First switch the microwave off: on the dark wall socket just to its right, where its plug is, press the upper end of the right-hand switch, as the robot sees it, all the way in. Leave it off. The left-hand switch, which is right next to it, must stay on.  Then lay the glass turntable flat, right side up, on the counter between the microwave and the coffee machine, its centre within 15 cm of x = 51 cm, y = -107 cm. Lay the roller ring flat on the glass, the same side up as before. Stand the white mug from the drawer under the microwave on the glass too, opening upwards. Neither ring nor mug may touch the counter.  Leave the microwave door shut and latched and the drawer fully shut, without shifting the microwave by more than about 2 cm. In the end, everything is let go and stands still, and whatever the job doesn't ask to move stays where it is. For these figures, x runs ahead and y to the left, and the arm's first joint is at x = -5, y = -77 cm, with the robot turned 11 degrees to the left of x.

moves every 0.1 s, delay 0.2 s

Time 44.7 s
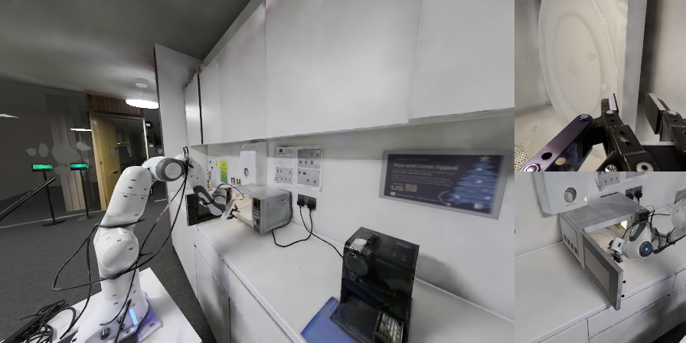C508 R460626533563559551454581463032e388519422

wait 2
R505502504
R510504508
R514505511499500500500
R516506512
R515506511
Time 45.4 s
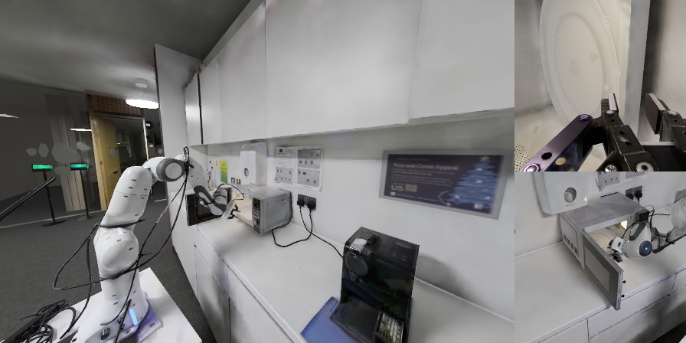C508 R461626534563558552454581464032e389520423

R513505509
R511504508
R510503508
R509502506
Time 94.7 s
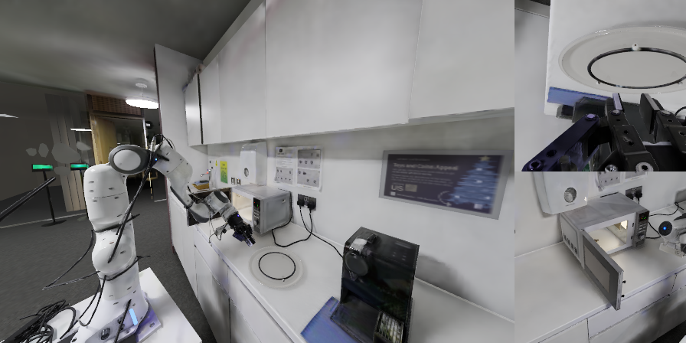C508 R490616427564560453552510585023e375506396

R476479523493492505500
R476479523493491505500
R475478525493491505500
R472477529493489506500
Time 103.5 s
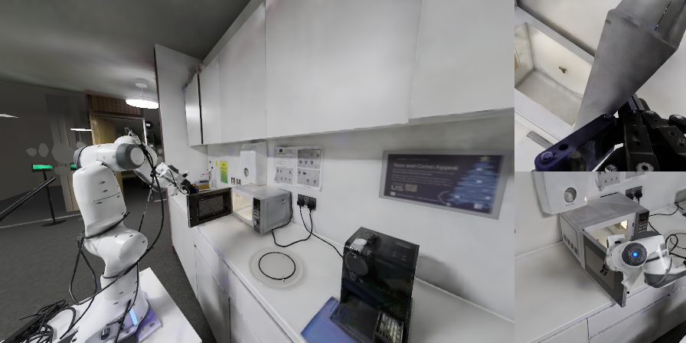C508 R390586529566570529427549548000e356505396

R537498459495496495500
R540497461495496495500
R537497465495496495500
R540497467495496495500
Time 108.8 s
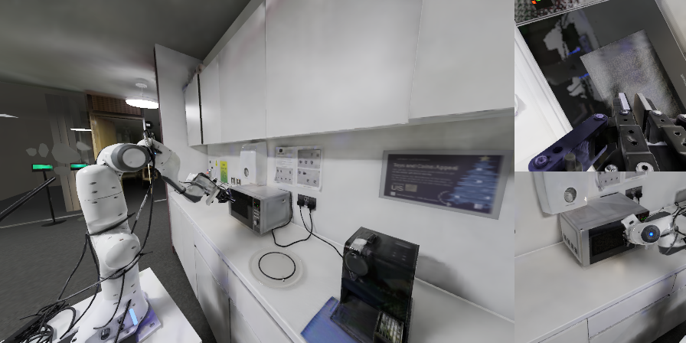C508 R453590513580554527441580512015e366505398

R467507496497505493538
R467508497497506493529
R461511499497506492526
R467510499498505494520
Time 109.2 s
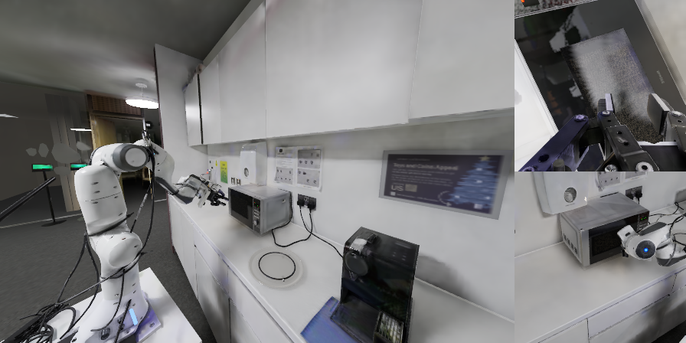C508 R442593514583551524446583511038e363505398

R466513500498505495535
R466514499497505495526
R462516500497505494523
R468514499497505495518
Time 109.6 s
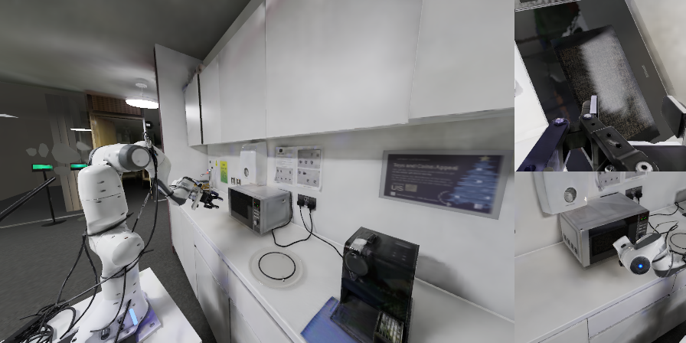C508 R430597516587545521452587511066e362506401

R466515499497505495509
R465516500497505495500
R461518501497505494500
R468514501498505496500
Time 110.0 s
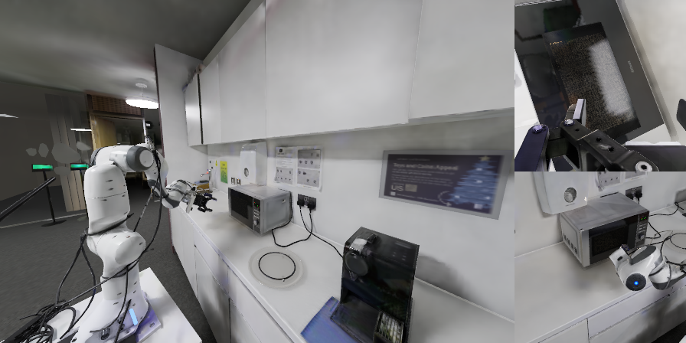C508 R420601517589541520457590509087e361507405

R467516502498505496500
R466516502498505495500
R461518502497505494500
R468516501498504496500
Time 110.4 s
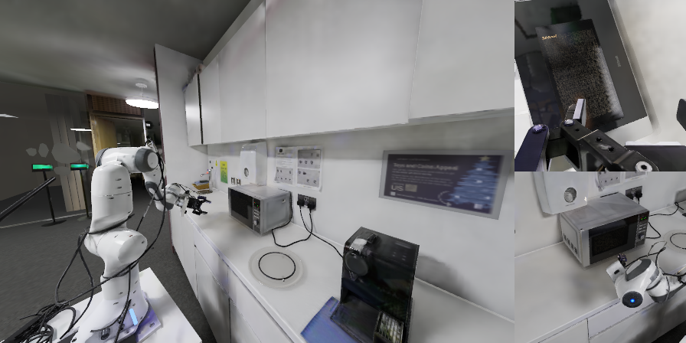C508 R410606518591537519462592507087e361509411

R466518501498504496500
R466518501498504495500
R461519501497504494500
R468516500498504495500
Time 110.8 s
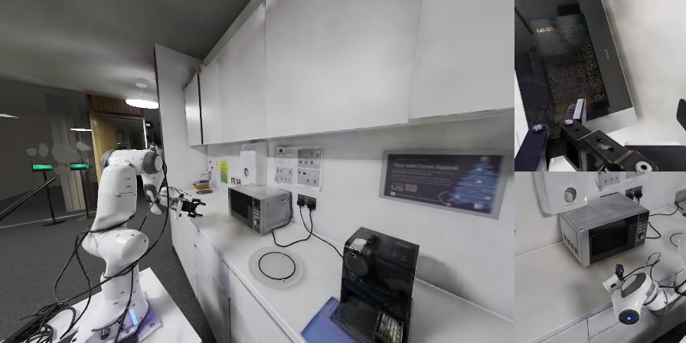C508 R399611520593533519466594506087e360512419

R466518500498504495500
R466519500498505494500
R462521501497504493500
R469518500498504494500
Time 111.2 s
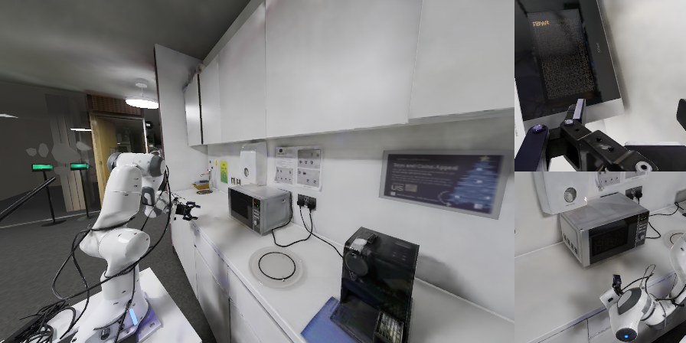C508 R389617521594528519470595504087e359516426

R469523500498503493500
R471526501498503492500
R469529502499502490500
R475523503499502491500
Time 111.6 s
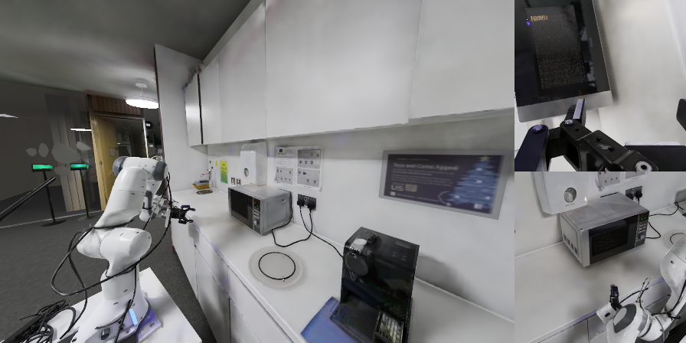C508 R379623522595524519475597503087e356522435

R478527505500501490500
R482531506501500488500
R482536508501499486500
R487529506501499488500
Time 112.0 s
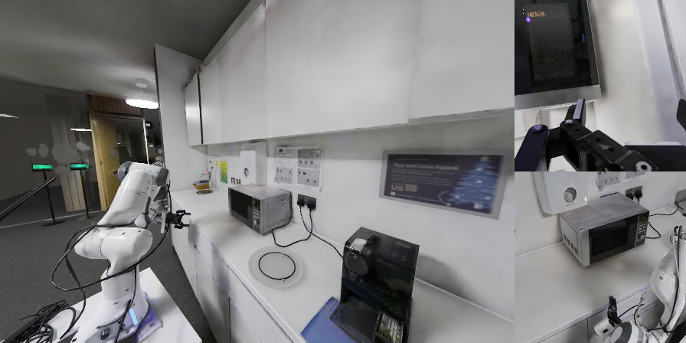C508 R371632523596519520480598502087e353530444

R489532506501499487500
R492533506502498487500
R493537507503497485500
R495528505503498487500
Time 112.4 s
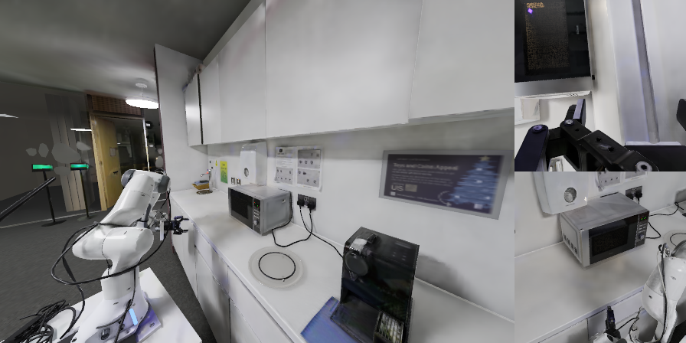C508 R367643525597511524488599502087e348542452

R496531505503498486500
R497533506503497486500
R498537508504496485500
R498528505504497487500
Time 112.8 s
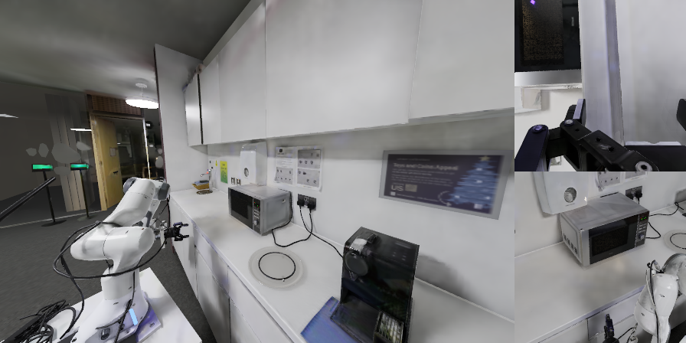C508 R366654526596502528497600503087e343554458

R498530505504497486500
R497531506504496485500
R497533507504496484500
R497527506504497486500
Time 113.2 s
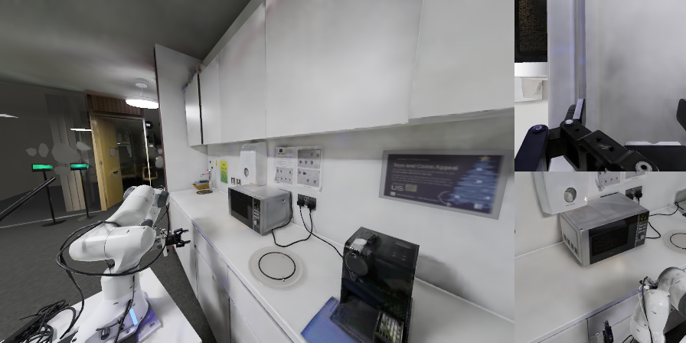C508 R366666528594493532505600505087e339567461

R497524505505497487500
R496519505505497488500
R496515505504497489500
R496511504504498489500
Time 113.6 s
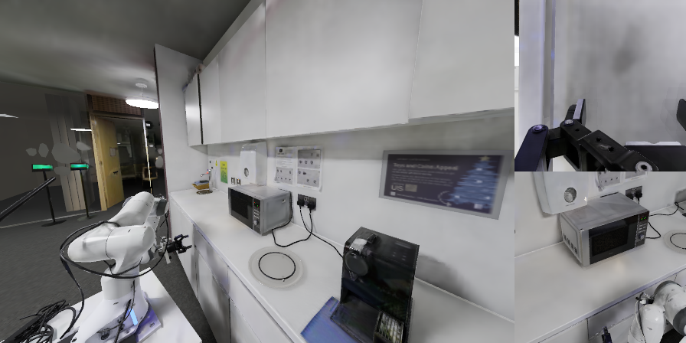C508 R367677529592485536514599507087e335581462

R496508503504498490500
R496504503503499491500
R496502502503499492500
R496500502503499492500
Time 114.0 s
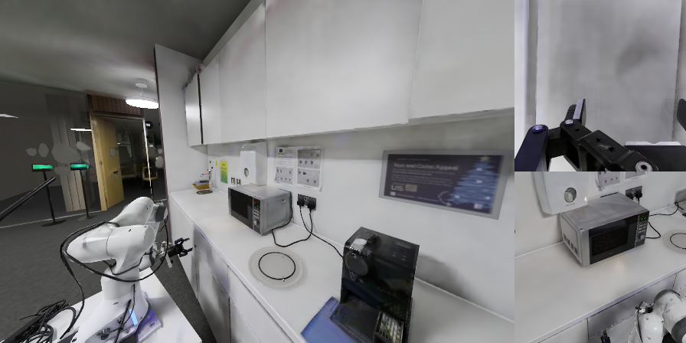C508 R367683530590480538518598509087e333590461

R496500502503499492500
R495500502502498491500
R495498501502499492500
R495495500502499492500
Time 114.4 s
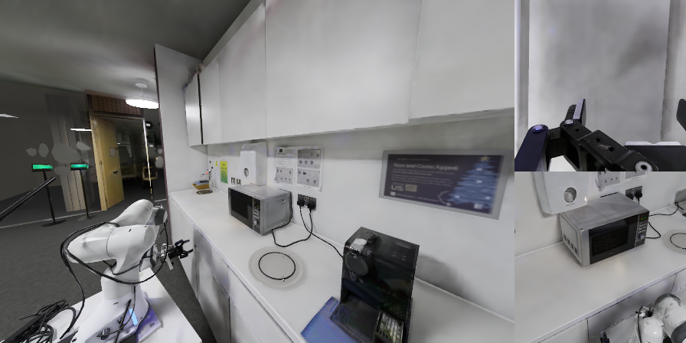C508 R367686531589477539520597510087e332595461

R495492500501500493500
R495490500501500494500
R496489500501500494500
R496489500501500494500
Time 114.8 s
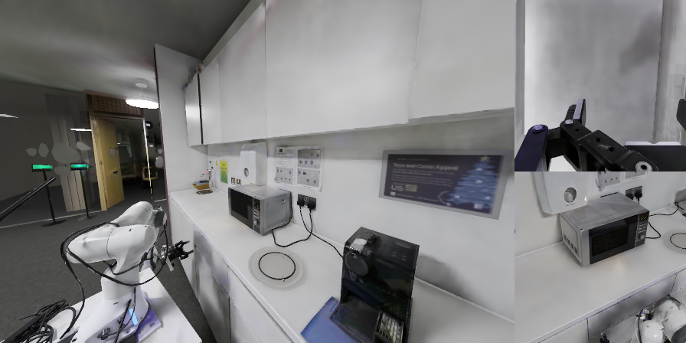C508 R367688531589476539522597511087e331598460

R496492499500500495500
R497495499500500496500
R499498498
hold
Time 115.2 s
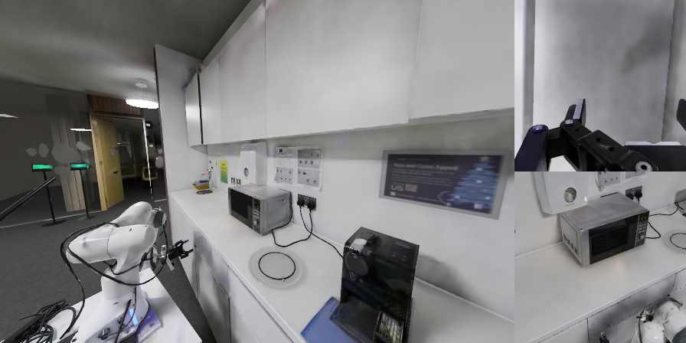C508 R366686532587472539526596513087e330598460

R502500499
R502500499
hold
hold
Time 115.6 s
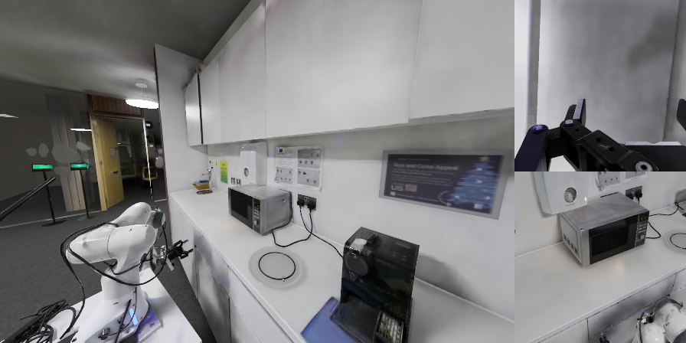C508 R365685531587470540528595513087e330599459

R501501498
R501501498
hold
hold
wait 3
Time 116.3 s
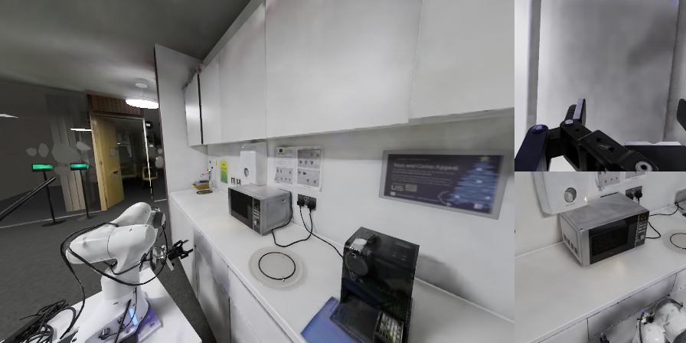C508 R365686531587470539528595512087e330599459

R505500506499500501500
R511500511
R515500514499500502500
R517501516
R516502516498499502500
R514502517498498502500
R512502517498498502500
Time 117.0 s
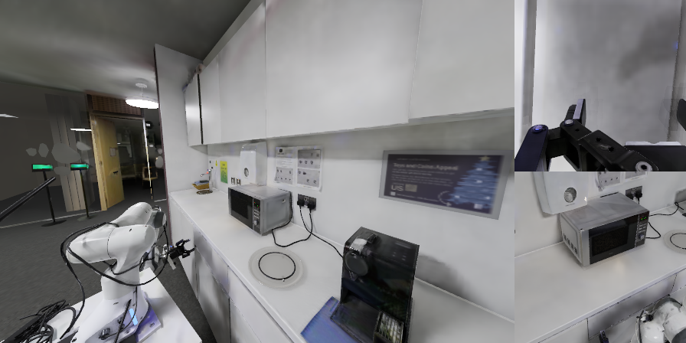C508 R369685533588470537527595513087e331599460

R511501517498497501500
R508498516498497501500
R506496514498497501500
R504493513498496501500
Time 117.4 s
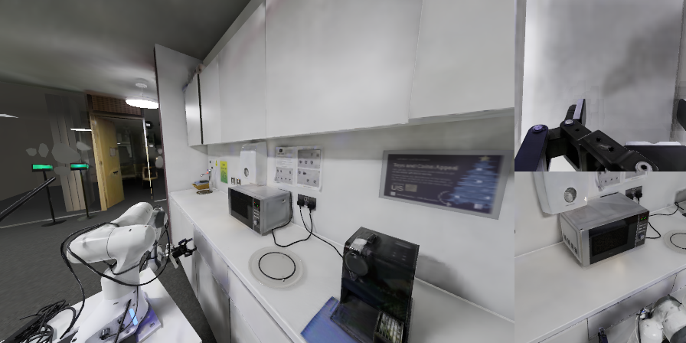C508 R372685535588470536527596513087e333599460

R502490512497496501500
R501488511497496501500
R501485509497496501500
R501485509498496500500
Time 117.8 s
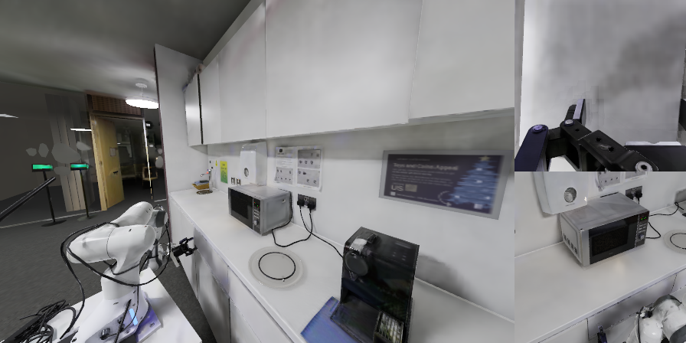C508 R374684536589471536527596513087e333598461

R501485509498496500500
R501485508499496499500
R501485508499496499500
R501485508499497499500
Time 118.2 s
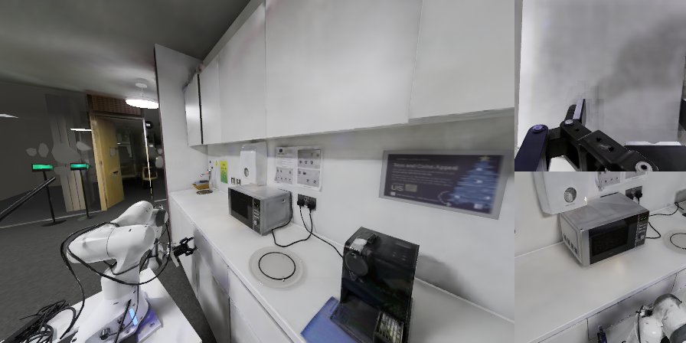C508 R374684536589472536525596511087e333597461

R501485508499497499500
R500485508499497499500
R500485508500497498500
R500486507501497498500
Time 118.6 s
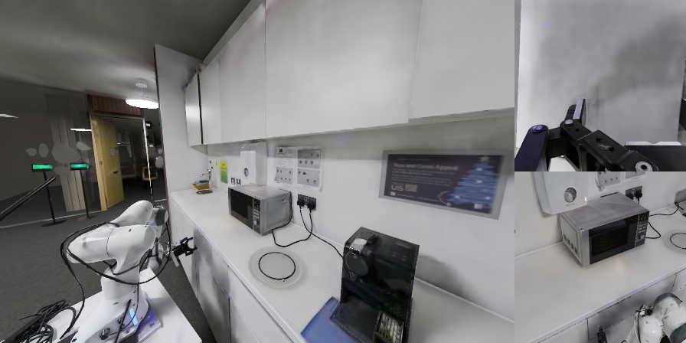C508 R374684537589473537524596510087e333596461

R500486507502498497500
R495486502502499497500
R490486498503500497500
R484486493503500497500
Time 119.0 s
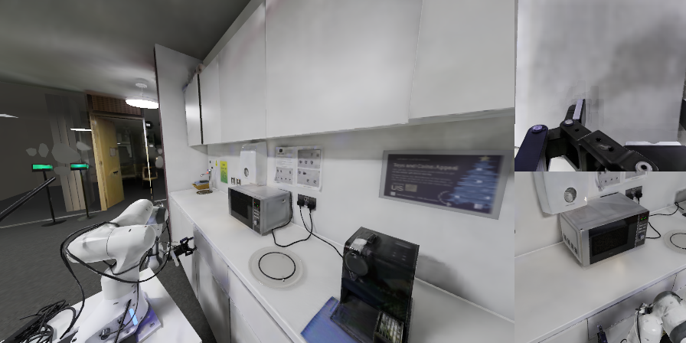C508 R374684537588475540524597509087e334594462

R479486489503500497500
R468486479503500497500
R457486470503500497500
R457486470504500497500
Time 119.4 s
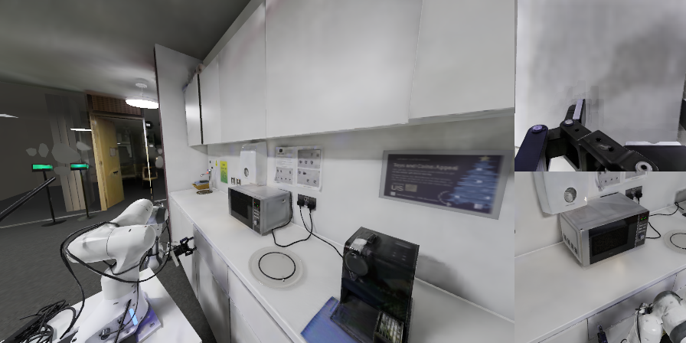C508 R374684537588475540523597508087e333593461

R451486465504501497500
R448487462504501497500
R454487468505501497500
R453487466505501497500
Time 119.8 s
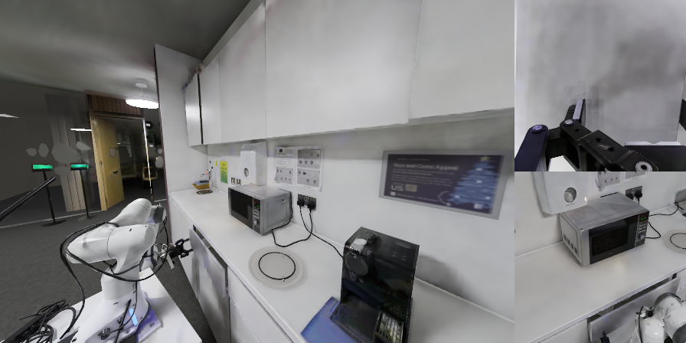C508 R366684531588475541523597508087e330592460

R452487465505501498500
R458487471505501498500
R455487468504501498500
R453488466504501498500
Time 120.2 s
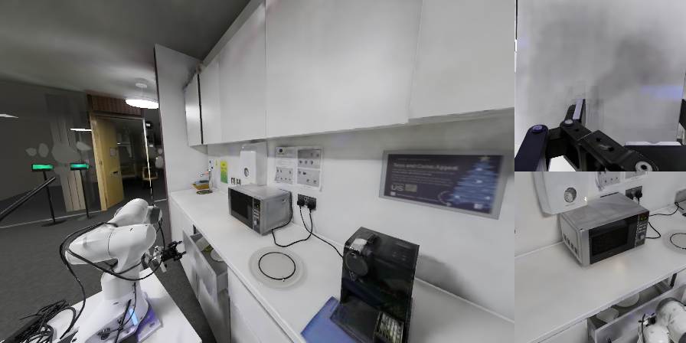C508 R357684523588475541524597508087e325592458

R458488470504502497500
R455488467505502497500
R453488464505502497500
R459488469505501497500
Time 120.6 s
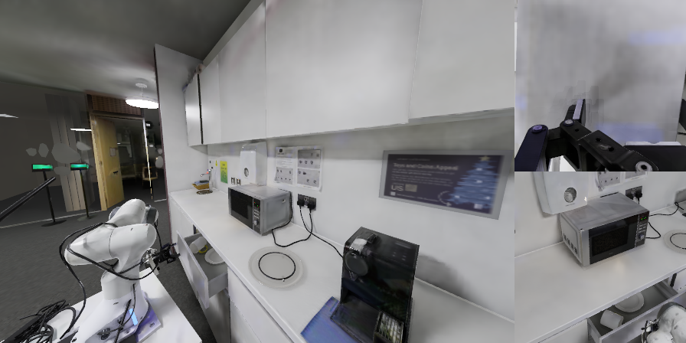C508 R348684516588476542523597508087e321591456

R462489472505501497500
R466489475505501496500
R469490478505502496500
R471491479506502496500
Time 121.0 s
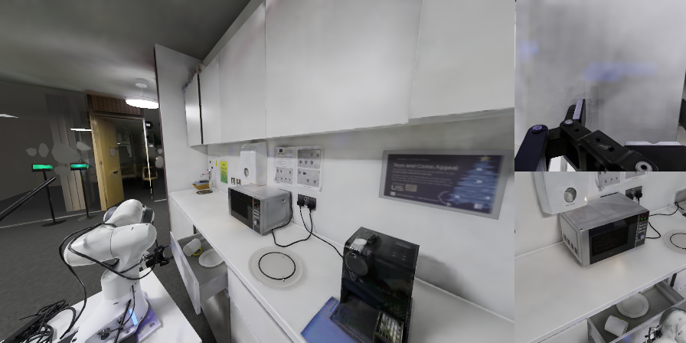C508 R341684511588477542522597507087e317591454

R475497483506502496500
R479503486506503496500
R482509488506503497500
R485513489505503497500e484530483
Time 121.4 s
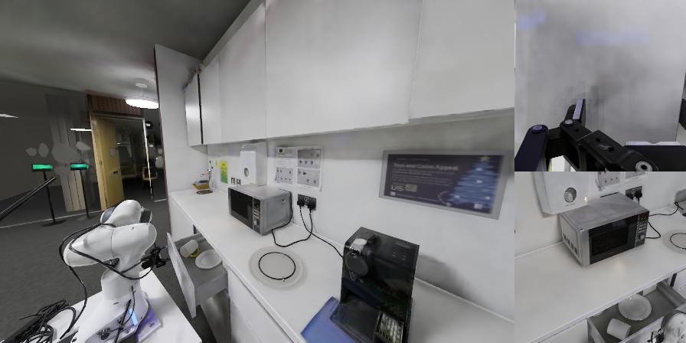C508 R336684507587476543523597508087e314592452

R488516489504503497500e485531483
R490516488503503498500
R492519488502504498500
R494522487502504499500
